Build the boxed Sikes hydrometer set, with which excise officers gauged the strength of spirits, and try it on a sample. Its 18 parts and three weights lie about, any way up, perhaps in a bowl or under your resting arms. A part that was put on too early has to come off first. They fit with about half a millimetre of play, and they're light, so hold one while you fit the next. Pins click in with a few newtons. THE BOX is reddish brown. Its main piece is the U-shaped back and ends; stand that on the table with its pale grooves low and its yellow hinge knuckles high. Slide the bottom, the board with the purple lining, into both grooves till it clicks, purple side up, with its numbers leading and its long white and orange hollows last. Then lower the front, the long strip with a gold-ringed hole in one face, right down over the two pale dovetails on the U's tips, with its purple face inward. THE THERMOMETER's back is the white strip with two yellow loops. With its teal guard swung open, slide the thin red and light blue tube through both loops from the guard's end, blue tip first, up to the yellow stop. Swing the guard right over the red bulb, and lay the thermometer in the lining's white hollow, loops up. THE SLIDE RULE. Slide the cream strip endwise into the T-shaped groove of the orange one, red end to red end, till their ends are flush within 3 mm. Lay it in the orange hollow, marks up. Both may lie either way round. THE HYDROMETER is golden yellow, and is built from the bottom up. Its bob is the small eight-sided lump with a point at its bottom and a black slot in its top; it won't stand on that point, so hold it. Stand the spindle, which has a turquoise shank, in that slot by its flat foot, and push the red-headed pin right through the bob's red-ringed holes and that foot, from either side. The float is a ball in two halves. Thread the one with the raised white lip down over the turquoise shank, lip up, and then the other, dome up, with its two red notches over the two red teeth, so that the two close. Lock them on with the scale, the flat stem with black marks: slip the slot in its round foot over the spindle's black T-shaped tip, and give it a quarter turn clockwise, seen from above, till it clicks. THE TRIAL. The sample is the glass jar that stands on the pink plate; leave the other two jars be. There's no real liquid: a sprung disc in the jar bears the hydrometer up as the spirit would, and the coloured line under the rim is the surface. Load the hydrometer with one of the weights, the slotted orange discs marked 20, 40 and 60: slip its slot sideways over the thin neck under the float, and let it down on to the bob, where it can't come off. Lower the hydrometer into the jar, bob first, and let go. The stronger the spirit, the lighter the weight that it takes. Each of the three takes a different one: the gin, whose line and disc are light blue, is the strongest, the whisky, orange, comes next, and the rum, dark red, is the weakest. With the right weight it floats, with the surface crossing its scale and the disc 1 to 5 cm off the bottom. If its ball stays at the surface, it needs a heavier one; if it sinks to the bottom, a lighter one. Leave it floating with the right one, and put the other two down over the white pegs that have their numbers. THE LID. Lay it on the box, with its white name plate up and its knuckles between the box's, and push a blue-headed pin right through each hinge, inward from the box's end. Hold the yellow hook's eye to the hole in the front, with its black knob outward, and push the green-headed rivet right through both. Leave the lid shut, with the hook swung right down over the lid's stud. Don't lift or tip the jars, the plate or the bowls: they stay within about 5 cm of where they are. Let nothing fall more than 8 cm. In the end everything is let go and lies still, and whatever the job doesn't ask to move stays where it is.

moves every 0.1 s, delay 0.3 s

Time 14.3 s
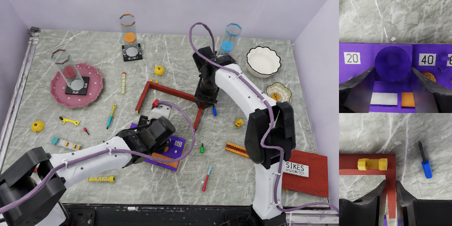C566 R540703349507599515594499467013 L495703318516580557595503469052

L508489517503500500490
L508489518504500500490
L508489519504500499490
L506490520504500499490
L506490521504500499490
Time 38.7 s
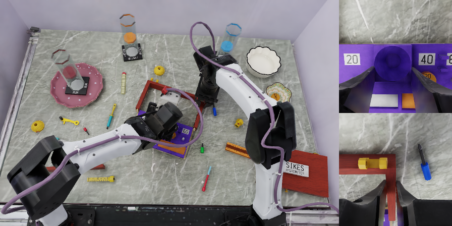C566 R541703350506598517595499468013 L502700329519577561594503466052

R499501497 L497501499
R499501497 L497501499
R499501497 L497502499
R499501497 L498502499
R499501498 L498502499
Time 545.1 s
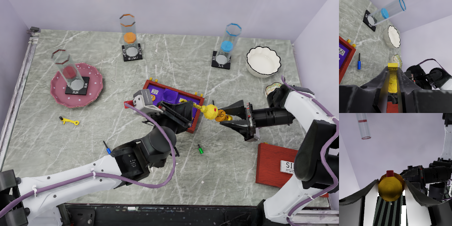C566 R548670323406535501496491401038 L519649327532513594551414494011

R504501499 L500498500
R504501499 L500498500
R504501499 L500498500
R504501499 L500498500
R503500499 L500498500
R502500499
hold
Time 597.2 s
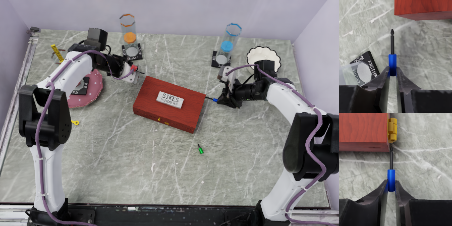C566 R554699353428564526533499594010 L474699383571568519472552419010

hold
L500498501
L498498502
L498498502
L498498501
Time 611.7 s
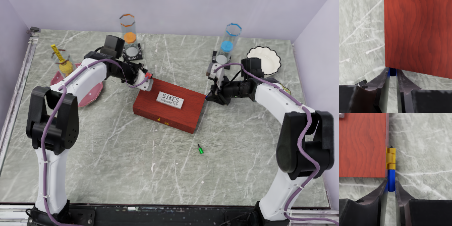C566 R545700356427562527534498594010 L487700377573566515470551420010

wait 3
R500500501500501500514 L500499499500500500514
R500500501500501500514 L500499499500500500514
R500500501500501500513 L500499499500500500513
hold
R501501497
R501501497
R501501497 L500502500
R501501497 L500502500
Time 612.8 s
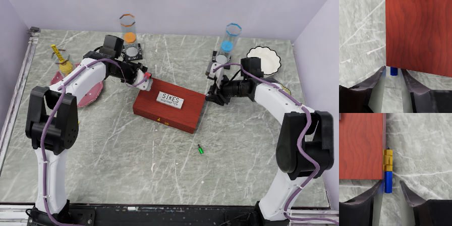C566 R544699358427562529534496594023 L487699377574565515471552420023

R501501497
R507496496 L494497501499497502500
R512492495 L489492503498496502500
R515478494 L489488500491486505500
R515466495 L489485497485476507500
R512463497 L489480497478463510500
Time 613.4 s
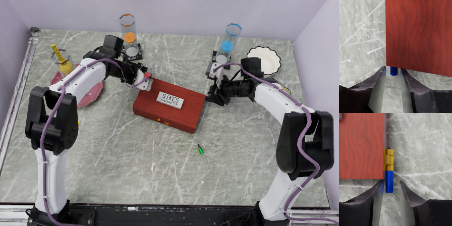C566 R545699357427563528535498594023 L487699377574566515470552420023

R507463500502498501500 L489476496474455511500
R503472500502498501500 L492477493470450512500
R502481499 L491481488467447513500
R501488501 L487491485467448513500
R501490503502498501500 L484508481465450513500
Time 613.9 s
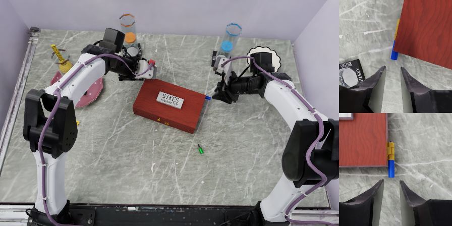C566 R549689355428563529536498593023 L483692377559577524497532405023

R501491505503498501500 L483526477467459512500
R501491506503498501500 L485531476471468511500
R501491506503498501500 L488527477477477509500
R501490506503498501500 L492519482483483507500
R500492506503498501500 L495516486488489506500
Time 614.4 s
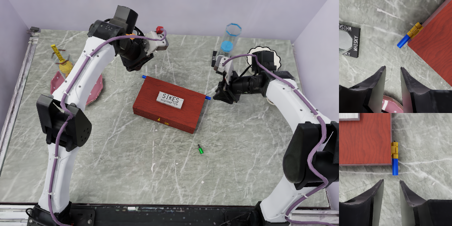C566 R549688353428564527536500593023 L481682376539588527543509410023

R499496503 L497517488490493505500
L498519490491495505500
R498501499 L500520493493497504500
R499502500 L501519496495497504500
R499502500 L501517498496498503500
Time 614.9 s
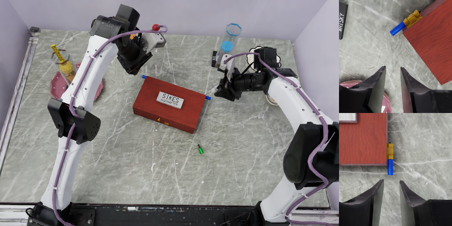C566 R550685355428563529535497594023 L478682373533592522553501415023

R500502500 L501510499498499502500
R500503500 L500501502
R500503500 L500495503
R500503500 L500495503
R500503500 L500497502
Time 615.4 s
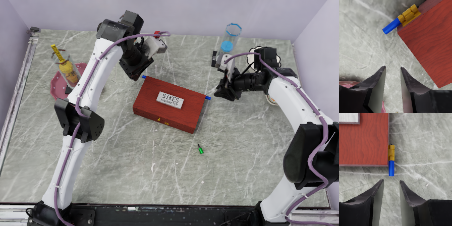C566 R549685355427563528534497594023 L479688371528594517555499417023

R500503500
R500503500
R500503500
R500503501
R500502501
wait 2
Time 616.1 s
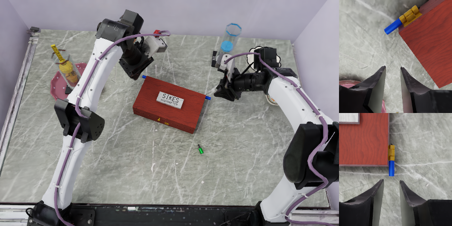C566 R549685355427563528534497594023 L479687371529594518555500417023

hold
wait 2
R498500493500505500515 L496497499499498500500
R498500493500505500515 L496498497501498499500
R495502486500510500511 L492497494502497499500
R494501470501523500500 L488495484503494498500
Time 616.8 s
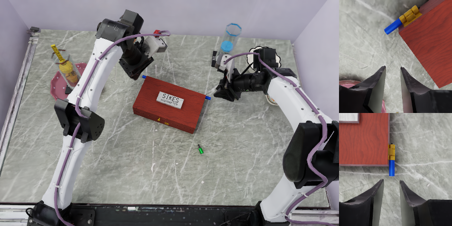C566 R549686355427563528534498594027 L479687371529594518555500417023

R491502455502536499500 L482488478506491497500
R488501443503550499500 L479470487517486493500
R488496449505561499500 L476466491522482492500
R493497457507567500500 L465473474519477492500
R500500460506570502500 L459478464517474493500
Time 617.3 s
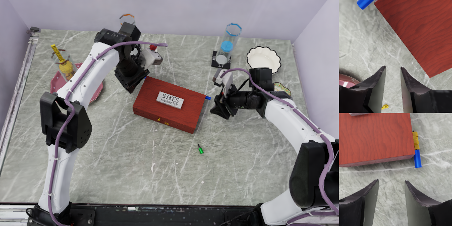C566 R545692336436566539554504584038 L473690360527595514559495419023

R507504463505571502500 L454479456517471492500
R512506462504571503500 L451478452517469492500
R518507469504563502500 L448479451516465491500
R525509472504556500500 L446481450514461490500
R530505487505544498500 L447489459507454487500
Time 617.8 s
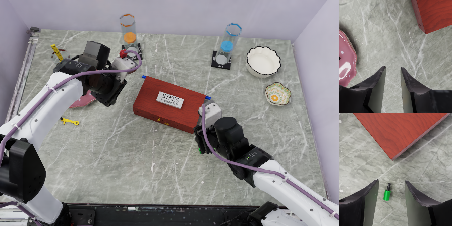C566 R533692314470567568592501539038 L456682340527589536579501439023

R527500496507535497500 L449499466501448483500
R521494503508523498500 L455508480493444479500
R516493505508516498500 L461518485488443476500
R514493506507511497500 L468522492484444474500
R512493507507508497500 L472525494482444472500
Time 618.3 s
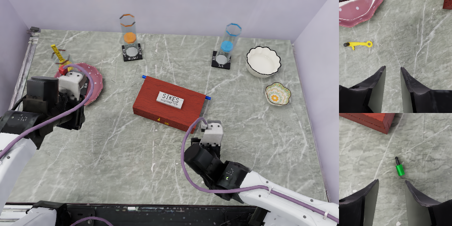C566 R535696304501569572600502498038 L435674324514580558599491488023

R511493506507506496500 L476528498480444471500
R510493506507506496500 L479524502480444470500
R509493506506505496500 L482519509482444469511
R508494505505504497500 L483515513483444469511
R506495505504503498500 L484516514483444469509
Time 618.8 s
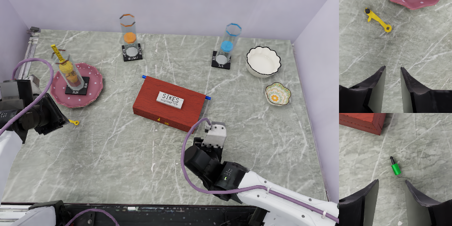C566 R536696304505568573600502491038 L423682323503589546577469556023

R504497503503502499500 L485517513482445468500
R502498502 L485517512481445468500
L485517512481444468500
L487515511482447469500
L489515510482450470500
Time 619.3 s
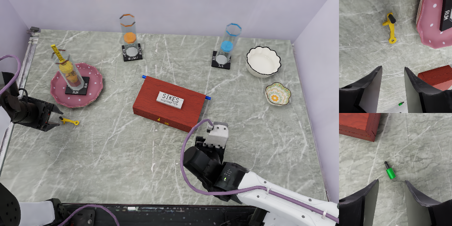C566 R539695305510564576599499488038 L415688330509595530514469594034

L493511507485460476500
L497508504488469481500
L500505501491478486500
L501504499492484488500
L501504498493489491500
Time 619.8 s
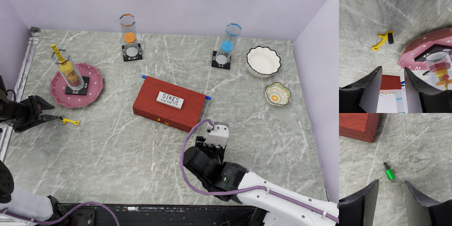C566 R539695305510564576599499487038 L409694335522595522456489589034

L501505496494493493500
L502504495495495495500
L503503494495497495500
L502504494495497496500
L502504494496498496500
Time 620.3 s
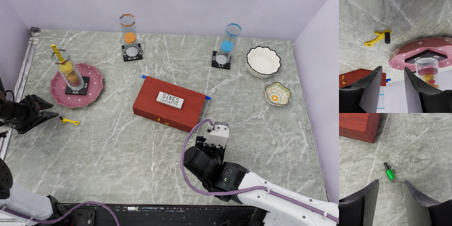C566 R539694305510564576599500487038 L409694337525594523446495584034

L502503496497499497500
L501501497
hold
hold
hold
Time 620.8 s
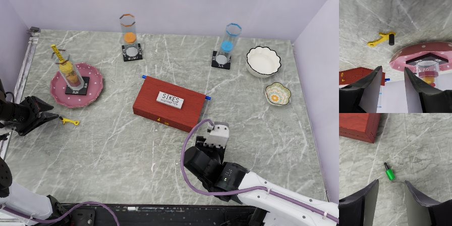C566 R539694305510564576599500487038 L409695335529594519443500582034

hold
hold
hold
hold
hold
hold
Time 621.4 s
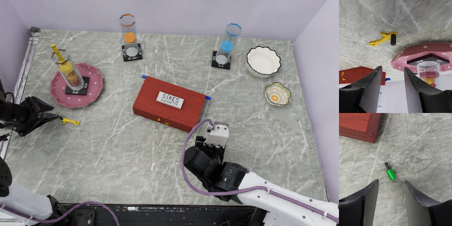C566 R538694305509564576599500488038 L409694335529594519443501582034

R501502500500495499494
R502503500500490499494
R502505500500479499500
R500505501500471499500
R496505502501467499500 L501507501501500501494
R490504503502466499500 L502515502501500500494
R486507504502472499500 L502522502501500500495
R486510505502478499500 L504529500
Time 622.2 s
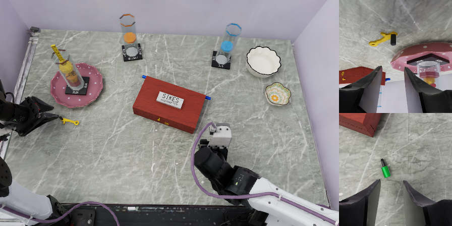C566 R542697304495565576600500507032 L409694335529594519443501582033

R486513505501485500500 L505530499
R488515506501490501500 L504527500
R489515507501494501500 L504522501
R490514508502496502500 L504520501
R491509508503498503500 L505517500
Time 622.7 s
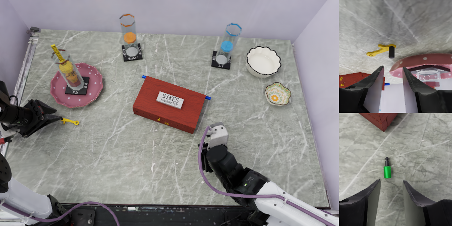C566 R540702305479566572595498530032 L409702336529594519443501582029

R493506507503499503500 L505515500
R494500506503499503500 L505511499
R495499505 L505509498
R496499504 L506507497
R497500503 L506507496
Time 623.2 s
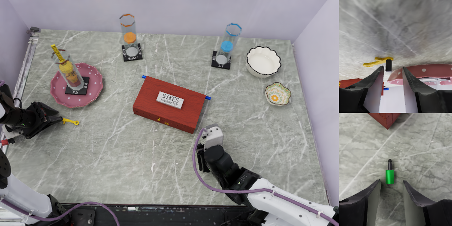C566 R538707306477566572595499532032 L409706337528594521443499582029

R498501502 L506507496
R498501502 L506507496
R499501501 L505506496
L504503498
L503501500
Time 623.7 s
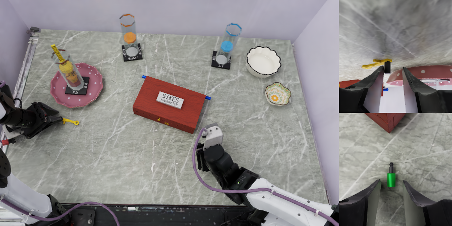C566 R538707307476564573595499532032 L409707336528594521443499582029

L502500501
L502500501
hold
hold
hold
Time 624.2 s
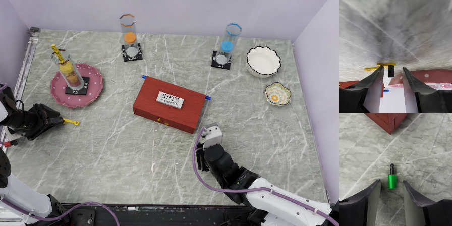C566 R537707307475564573594499533032 L410708336529594520443500582029

hold
R500500500500500500468 L500500500500500500471
R500500500500500500468 L500500500500500500471
R500500500500500500480 L500500500500500500481
R500500500500500500490 L500500500499500500492
R500500500500500500490 L500500500499500501492
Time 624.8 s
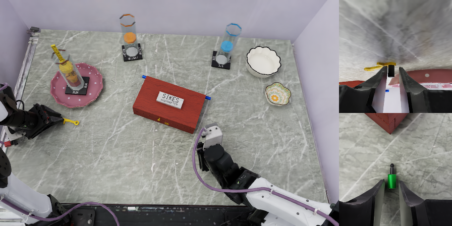C566 R537707307475564573594499533011 L410708336529594520443500582008

R500500500500500500490 L500500500499500501492
hold
hold
L498500499
L497500499
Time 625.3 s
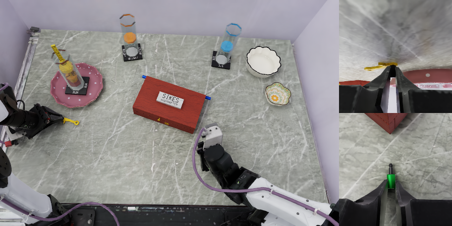C566 R537707307475564573594499533011 L411708336529594520443500582008

L498500499
L498500499
L498500499
L498500499
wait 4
L498491499500499500492
L496482499
L500463498501501501492
L505445500504504502492
R500491500 L520435493510516510492
R501483500 L532435486514527517492
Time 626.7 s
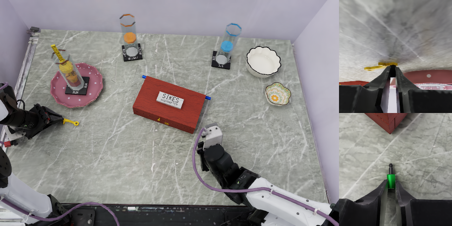C566 R537707307475564573594499533011 L410707335528594517443503582008

R503464500 L550444478516539524492
R504446502499501500490 L557455474517546529492
R524439506497504499490 L559471477515546534492
R546445505492506497490 L557480485515545539492
R571460501486508493490 L557489500516541543492
